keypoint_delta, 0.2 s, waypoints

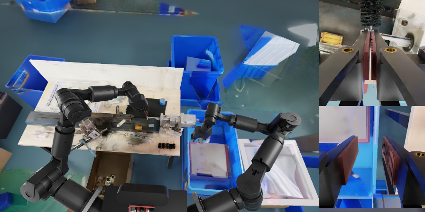R 273 1186 468, 0 99 11, -100 0 6, 32. L -73 1106 633, 23 97 11, 96 -24 13, 2. Camera 1320, 1 85 53, 100 -2 0

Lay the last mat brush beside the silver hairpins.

R500500500500500500500500500 L500505444516496489525496493
